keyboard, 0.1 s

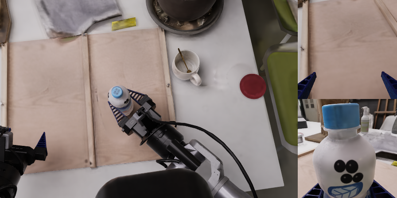R -95 990 256, -74 2 67, 67 0 74, 56. L -370 1024 152, 9 58 81, 99 1 -11, 103. Camera 1116, 0 97 24, 100 0 0

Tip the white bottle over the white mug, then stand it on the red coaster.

R> r5 x40
